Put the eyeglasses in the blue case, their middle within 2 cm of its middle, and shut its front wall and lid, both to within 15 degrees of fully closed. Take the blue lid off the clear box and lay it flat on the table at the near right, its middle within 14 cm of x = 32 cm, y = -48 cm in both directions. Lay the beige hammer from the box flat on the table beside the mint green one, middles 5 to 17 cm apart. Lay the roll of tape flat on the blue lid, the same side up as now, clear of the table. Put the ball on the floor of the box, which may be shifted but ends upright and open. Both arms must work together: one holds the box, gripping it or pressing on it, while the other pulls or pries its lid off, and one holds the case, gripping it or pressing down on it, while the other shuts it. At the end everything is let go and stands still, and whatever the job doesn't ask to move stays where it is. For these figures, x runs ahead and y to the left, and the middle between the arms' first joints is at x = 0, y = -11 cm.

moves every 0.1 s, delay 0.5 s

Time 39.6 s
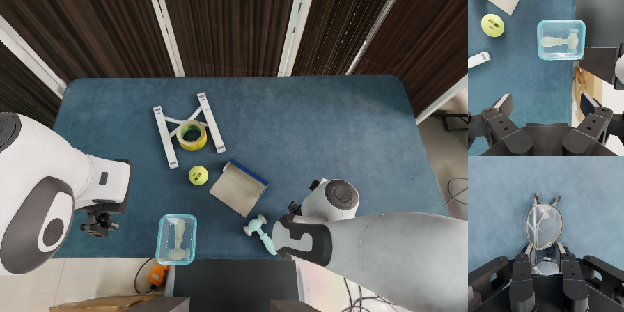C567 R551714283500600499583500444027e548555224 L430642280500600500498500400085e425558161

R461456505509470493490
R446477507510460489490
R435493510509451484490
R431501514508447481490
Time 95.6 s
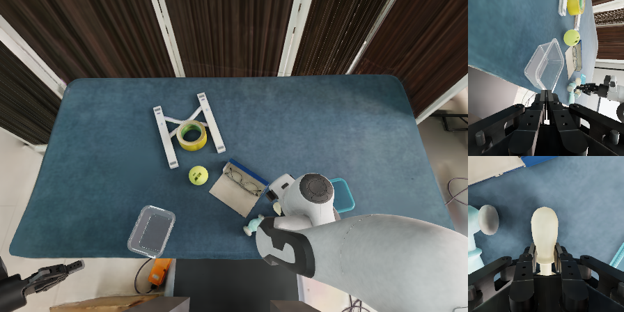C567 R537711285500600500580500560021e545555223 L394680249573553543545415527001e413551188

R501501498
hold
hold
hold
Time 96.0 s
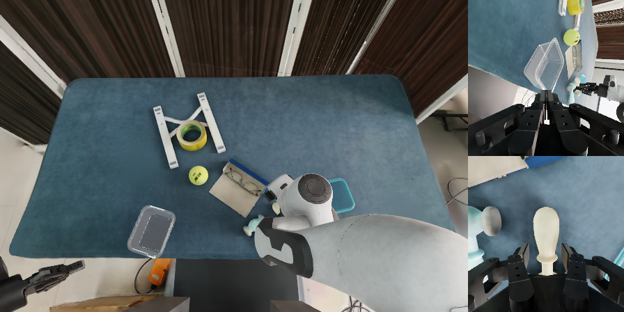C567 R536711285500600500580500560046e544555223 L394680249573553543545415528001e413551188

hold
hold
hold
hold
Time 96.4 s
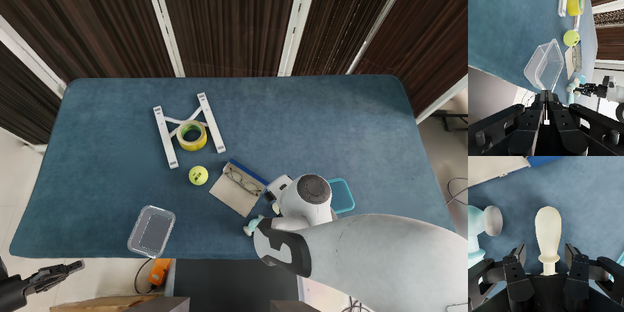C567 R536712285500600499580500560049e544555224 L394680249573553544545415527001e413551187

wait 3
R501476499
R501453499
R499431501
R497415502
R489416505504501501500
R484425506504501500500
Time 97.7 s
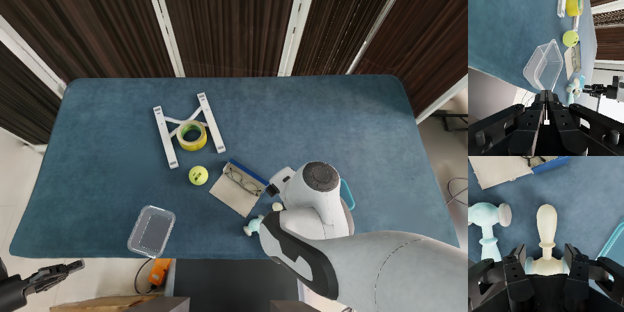C567 R536697285500600496579503561049e550551210 L394680249573552544545415527001e413551187

R421513542499498497511
R422515545498499498505
R423514547499499498511
R423512548499499498506
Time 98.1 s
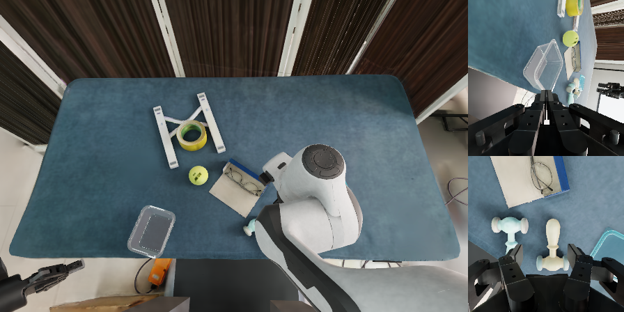C567 R526680289497600500578502563057e554550197 L394680249573552544545415527001e413551187

R422509547499499498511
R421508546499499499506
R420507546499499499511
R420507546499499499506
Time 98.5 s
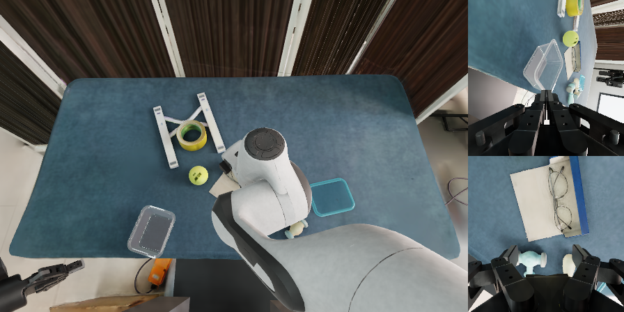C567 R503682298499600500574501567068e545552210 L394680249573552544545415527001e413551187

R443505535500500499505
R466504524
R486502514
R497498508500503499500
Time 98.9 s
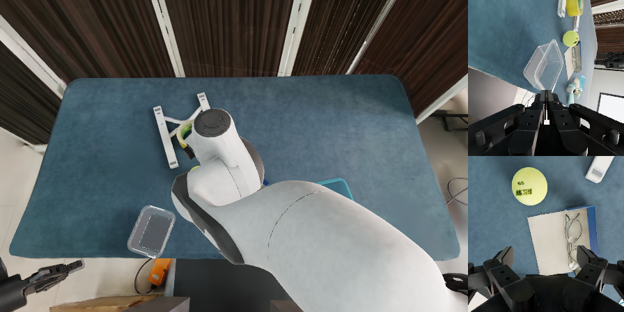C567 R481684310499600500571500570079e533557225 L394680250573553544545415527001e413551187

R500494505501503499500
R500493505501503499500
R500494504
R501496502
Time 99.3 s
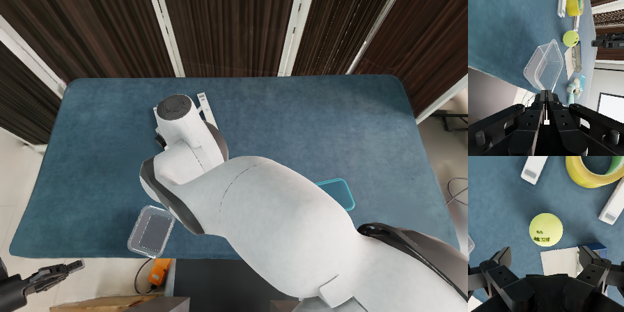C567 R464687318499600499569501572084e524565234 L394680250573553544545415527001e413551187

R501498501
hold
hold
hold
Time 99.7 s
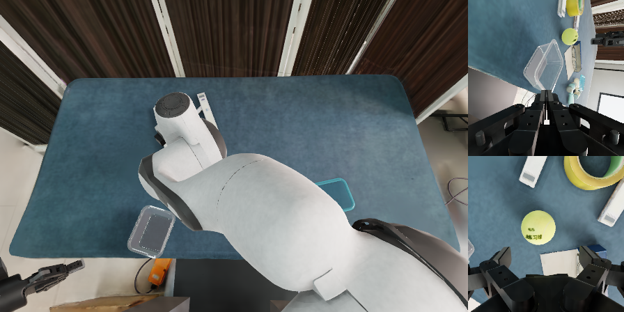C567 R464687319499600499570501571084e524565235 L394680250573553544545415527001e413551187

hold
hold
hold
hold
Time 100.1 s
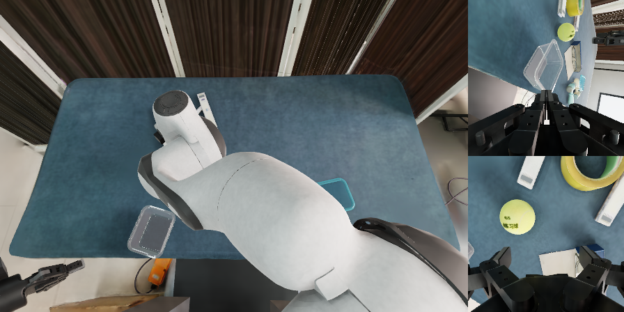C567 R464686320500600499571500570084e524565235 L394680250573553544545415527001e413551187

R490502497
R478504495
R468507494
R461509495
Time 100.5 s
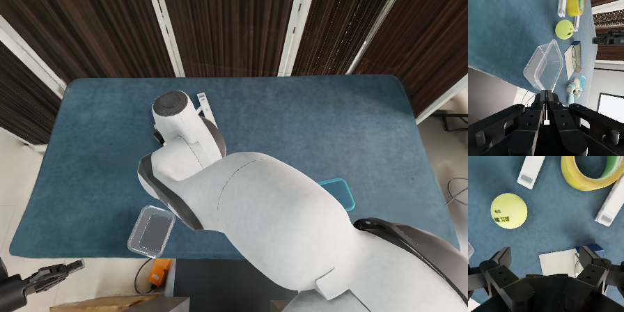C567 R464686320500600499571500570084e524566235 L394680250573553544545415527001e413551187

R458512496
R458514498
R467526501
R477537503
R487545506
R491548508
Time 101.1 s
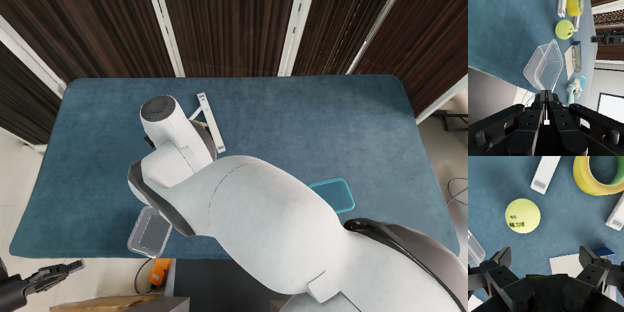C567 R456686317500600500571501570084e522566236 L394680250573553544545415527001e413551187

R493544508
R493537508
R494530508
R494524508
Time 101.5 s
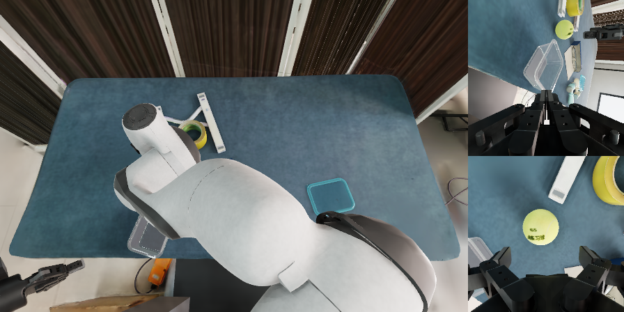C567 R448692315500600499571501571084e517570238 L394680250573553544545415527001e413551187

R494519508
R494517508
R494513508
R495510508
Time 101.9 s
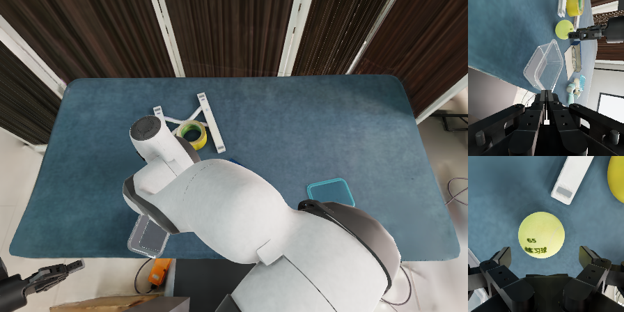C567 R448704315501600498571501571084e514576242 L394680250573553544545415527001e413551187

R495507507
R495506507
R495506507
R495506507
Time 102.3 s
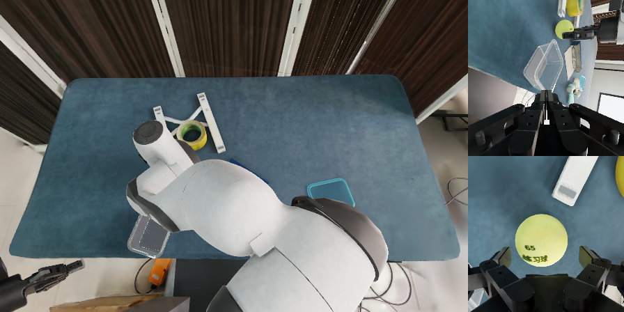C567 R447708315501600498571501571084e513578244 L394680250573553544545415527001e413551187

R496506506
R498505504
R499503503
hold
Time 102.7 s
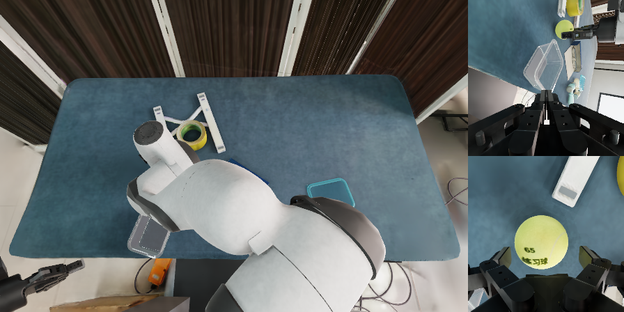C567 R447709315501600498571501571084e513579244 L394680250573553544545415527001e413551187

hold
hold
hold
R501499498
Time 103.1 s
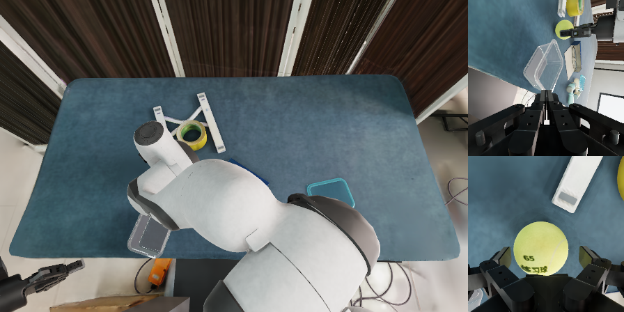C567 R446710316500600499571501571084e512580245 L394680250573553544545415527001e413551187

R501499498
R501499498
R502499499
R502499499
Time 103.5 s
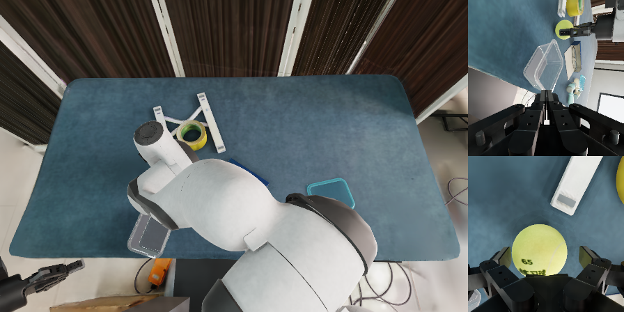C567 R446710317500600500571500571084e511580245 L394680250573553544545415527001e413551187

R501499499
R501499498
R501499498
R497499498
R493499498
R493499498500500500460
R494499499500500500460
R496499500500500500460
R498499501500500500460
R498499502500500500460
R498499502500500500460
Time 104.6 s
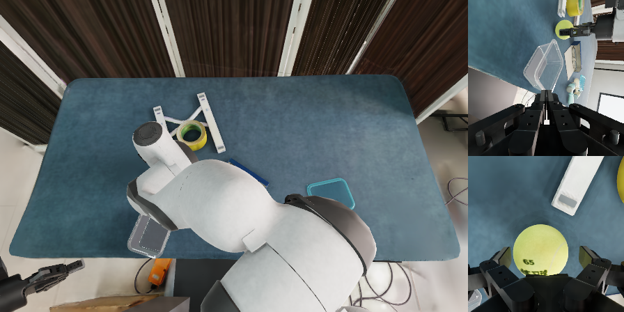C567 R445710317500600500571500571084e511580245 L394680250573553544545415527001e413551187

R499500502499500500460
hold
hold
hold
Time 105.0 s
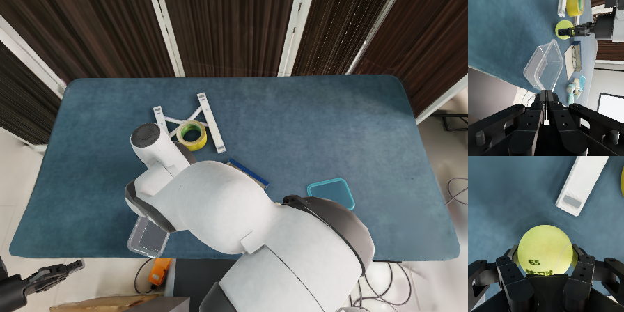C567 R445710316500600500571500571060e511580245 L394680250573553544545415527001e413551187

R500502500
R501477500
R503452500
R504430499
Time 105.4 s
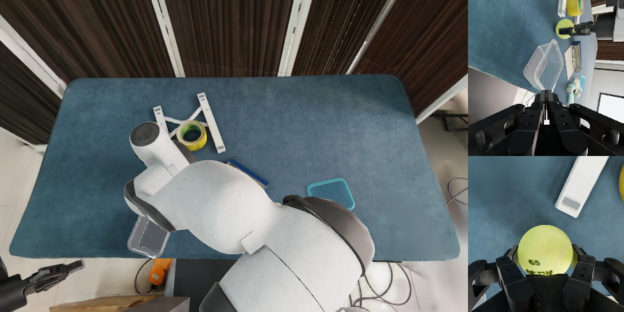C567 R444710316500600500571500571060e511580245 L394680250573553544545415527001e413551187

R505414496
R500423477500492501490
R494439459500485501490
R485467434500475501490
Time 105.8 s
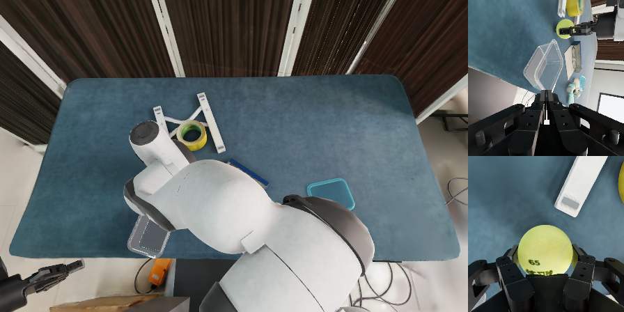C567 R444708317501600499571500570060e511579244 L394680250573553544545415527001e413551187

R481488416500469500490
R481500406500465499490
R481502405501464500490
R486500420501474501490
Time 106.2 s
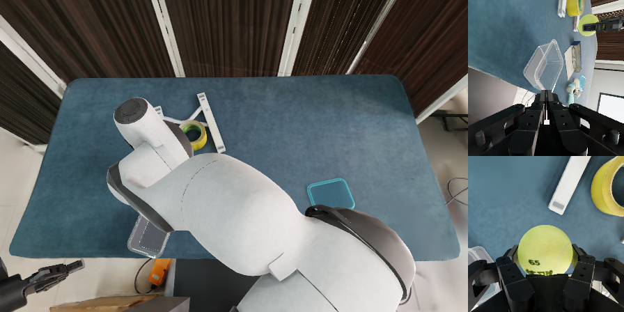C567 R444687317501600500570500572060e516572239 L394680250573553544545415527001e413551187

R492497436502484501490
R498505456502491501490
R502514469502495501490
R505534481502498501490
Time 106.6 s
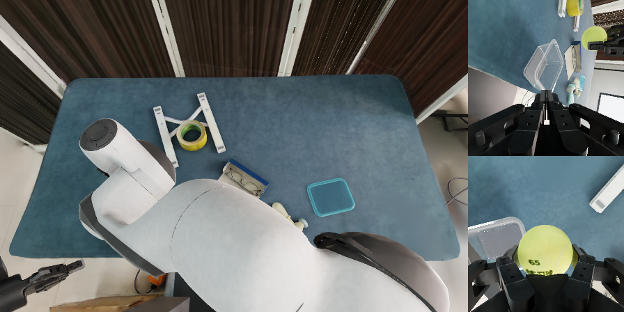C567 R435681296501600498547501588060e518565231 L394680249573553544545415527001e413551187

R506550489
R505556493
R503555495
R502545497
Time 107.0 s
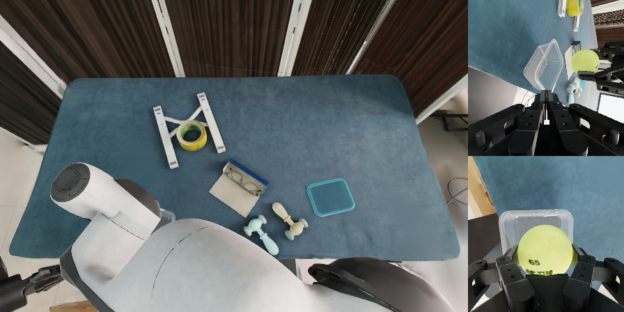C567 R429682276501600498531502595060e518563225 L394680249573553544545415527001e413551187

R502535498
R501525498
R500519498
R500515498
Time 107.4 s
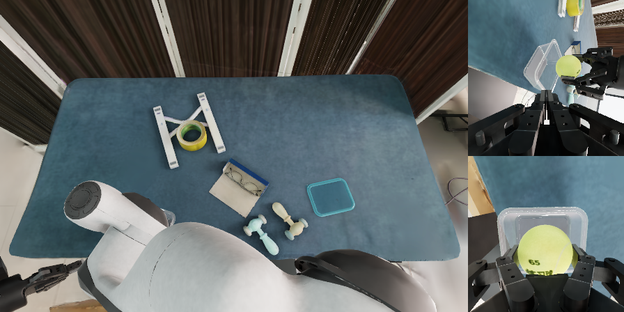C567 R430694273501600499530501595060e516565227 L394680249573553544545415527001e413551187

R499513499
R500509499
R499505499
R499503499
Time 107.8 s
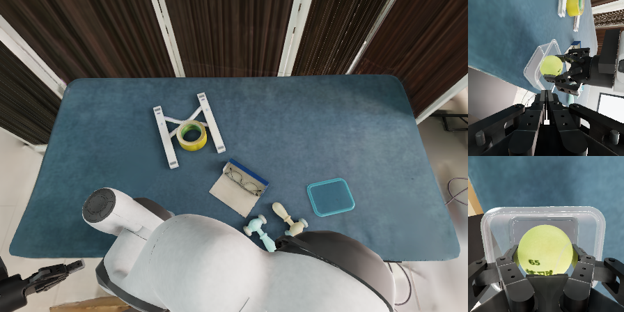C567 R431706273501600498530502595060e512570232 L394680249573553544545415527001e413551187

hold
R499501499502499501516
R499501500502499501516
R500502499501500501516
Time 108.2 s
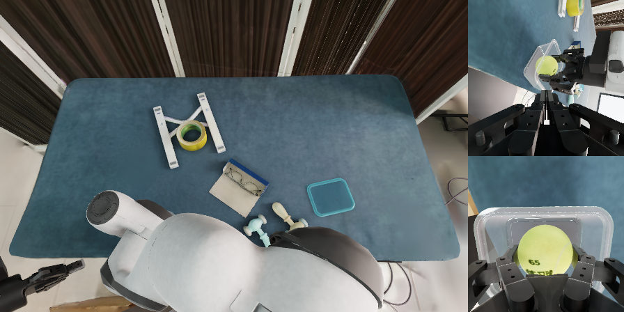C567 R431709273501600498530502595060e510571233 L394680249573553544545415527001e413551187

R501502498501500500511
R503502498
R503502498
R503501499
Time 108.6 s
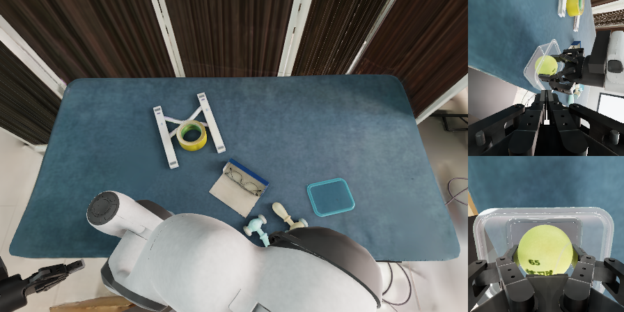C567 R431709273501600498530501596063e510571233 L394680249573553544545415527001e413551187

R502500499
hold
hold
hold
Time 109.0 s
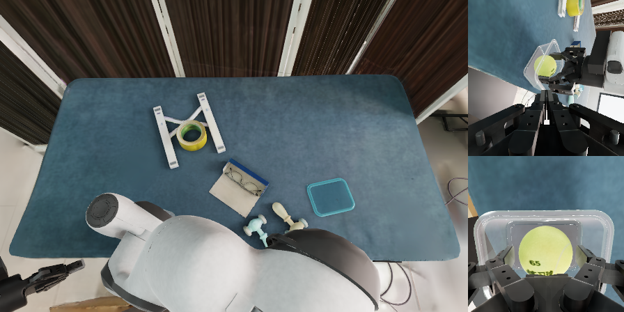C567 R430709273501600500529500596076e510571232 L394680249573553544545415527001e413551187

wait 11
R501475500
R501451500
R503432502
R505422503499499500500
R514439523498493500500
R521461541497487500500
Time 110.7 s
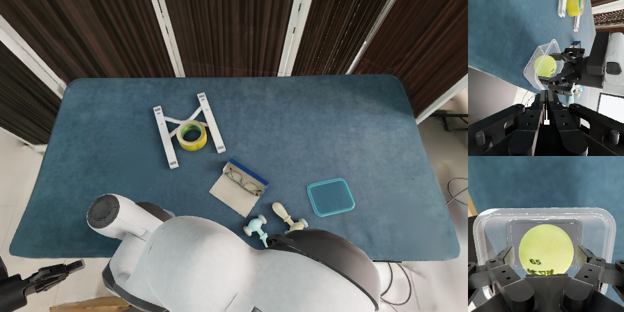C567 R430709273501600500529500596076e510570232 L394680249573553544545415527001e413551187

R528486561495483500494
R529502574494481500494
R526509580494480501491
R522511582494479501500
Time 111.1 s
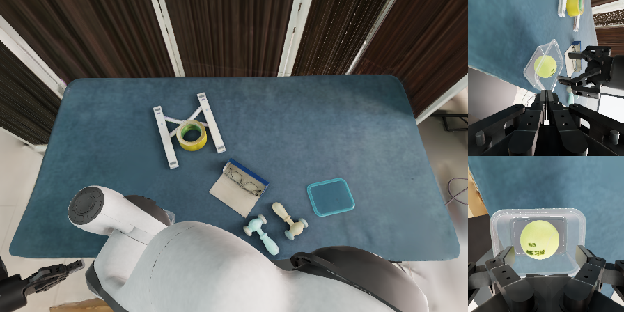C567 R431692275501600503529497596076e516565227 L394680250573553544545415527001e413551187

R519511582494479501493
R517511582495478501500
R517510584495478501493
R518510586496477500500
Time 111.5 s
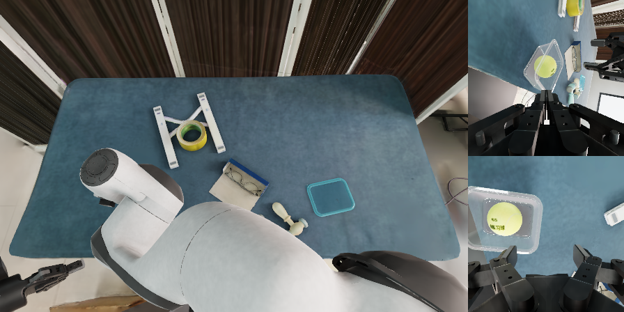C567 R441683293502600505514495599070e523562228 L394680250573553544545415527001e413551187

R519510588497477500493
R520511589497477500500
R511511564497484500500
R501511539497490501500
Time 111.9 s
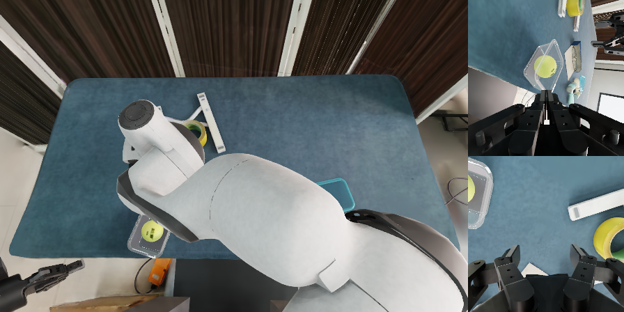C567 R452683317501600503493497600063e525568239 L394680250573553544545415527001e413551187

R493510517497494501500
R489507505497496500500
R490504501497496500500
R492503501498496500500
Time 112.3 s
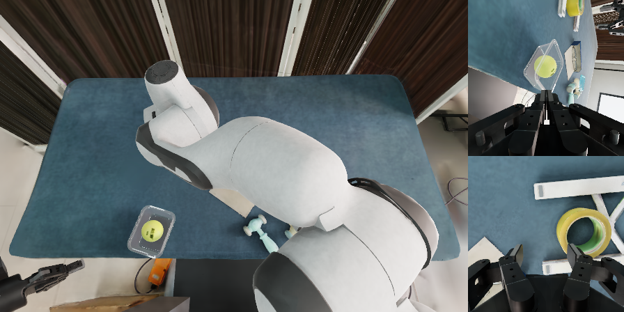C567 R461684342501600502473498596056e526576250 L394680250573553544545415527001e413551187

R494503503498497501500
R497504504
R499504504
R500502502
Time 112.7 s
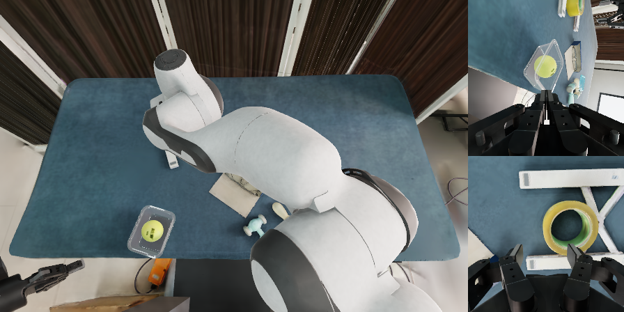C567 R462686348501600501469499595056e526582255 L394680250573553544545415527001e413551187

hold
R500498499
R501497498
R500498498
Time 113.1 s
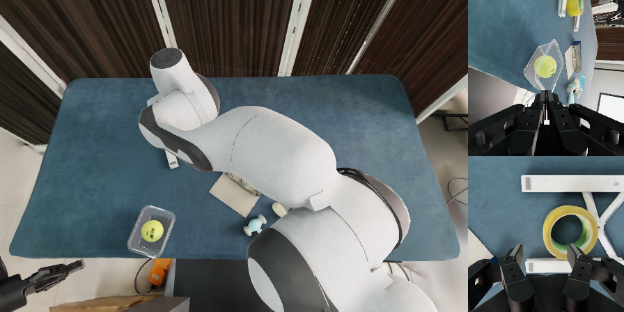C567 R460686348501600500466500594056e525583256 L394680250573553544545415527001e413551187

R501498498
R501498498
R501499497
R500499497
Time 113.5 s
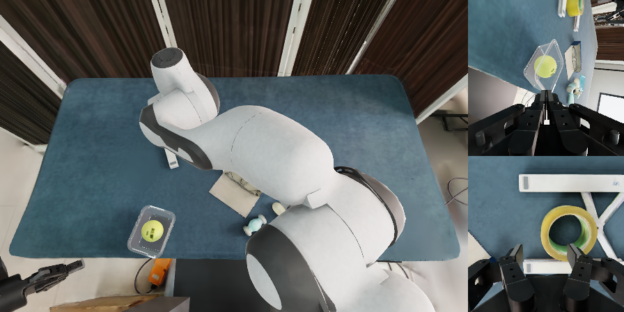C567 R460687349501600500466501594056e525585257 L394680250573553544545415527001e413551187

R500499497
R500499497
R501499498
R501499498
R501499498
R501499498
R502500498
R502500498
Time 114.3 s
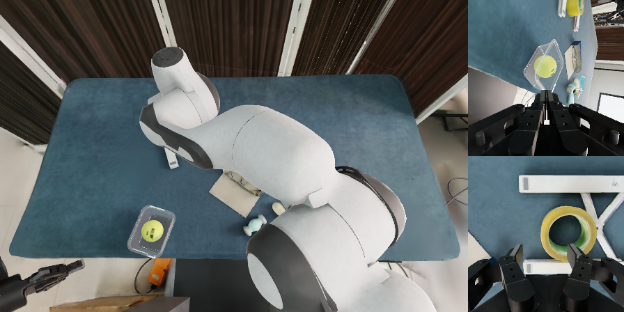C567 R460687349500600499466501594056e525585257 L394680250573553544545415527001e413551187

hold
R499518499
R497536500
R497546501
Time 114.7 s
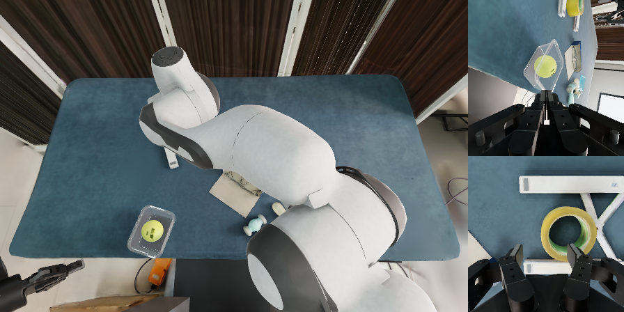C567 R460686349500600499466501594056e525584257 L394680250573553544545415527001e413551187

R496552505
R497548508
R498540510503501499500
R498532511504501499500
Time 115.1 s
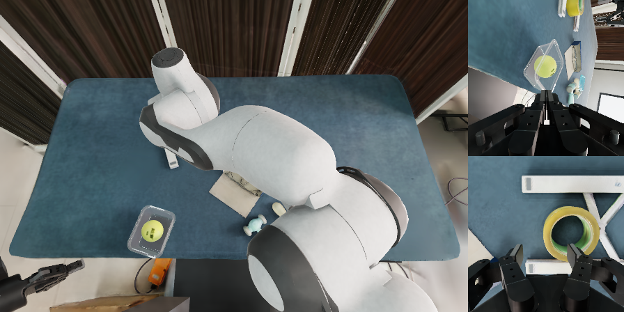C567 R460687348500600498466502594056e525585257 L394680250573553544545415527001e413551187

R497526511504500498500
R497520511504500498500
R497518511504500498500
R497514511504500498500
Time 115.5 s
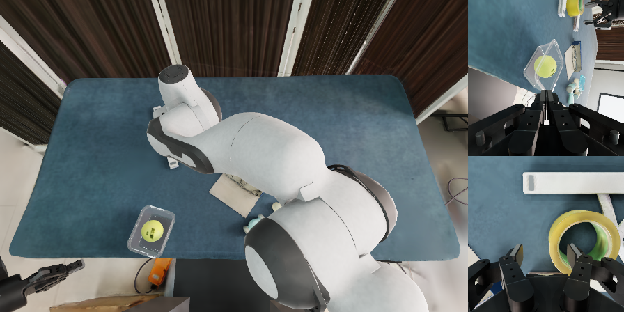C567 R460700346499600496466503594056e524588259 L394680250573553544545415527001e413551187

R497511512504500498500
R497509512504500498500
R497508512504500498500
R497508512504500498500
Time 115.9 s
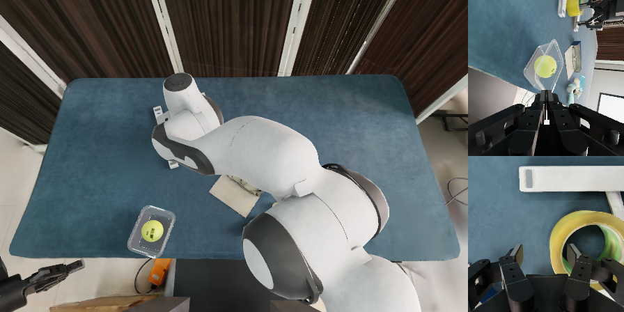C567 R460706346499600496466503594056e524591261 L394680249573553544545415527001e413551187

R497508512504500498500
R497507511504501498500
R496506508503501498500
R497503506
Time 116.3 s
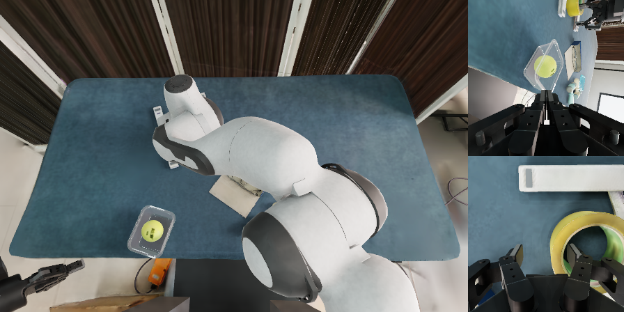C567 R460707345498600496466503594056e524592262 L394680249573553544545415527001e413551187

R498501503
R500499502
R502498501
R502498499
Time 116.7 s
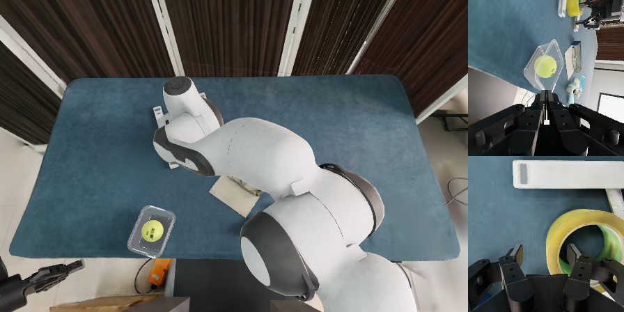C567 R460709347500600499465501594056e523593262 L394680249573553544545415527001e413551187

R502499498
R501499497
R501499497
R501499497
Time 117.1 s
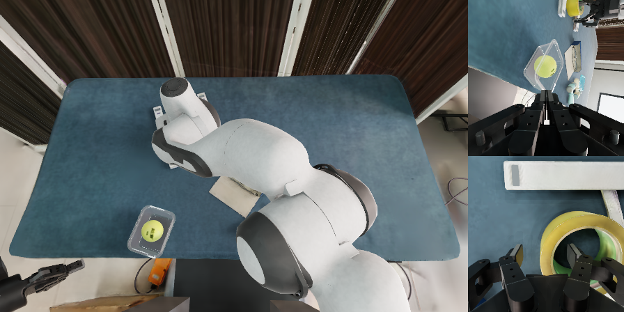C567 R459710349501600500466500594056e522595262 L394680249573553544545415527001e413551187

R501499497
R501499497
R501499498
R501499498
R501499498
R501498498499500500460
R501498498499500500460
R500498499500500501460
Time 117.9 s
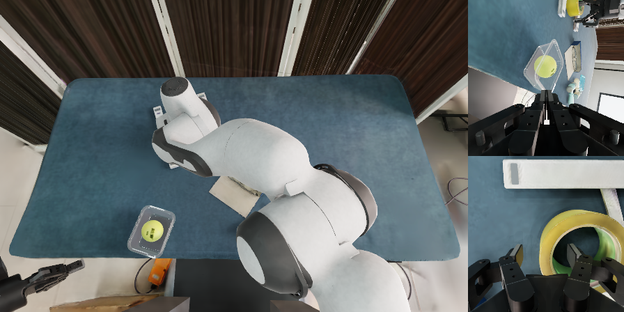C567 R459709349501600500466500594056e522595262 L394680249573553544545415527001e413551187

R500498500500500501460
R500498500500500501475
R500499499500500501484
R499499499500500501484
R499499499500500501484
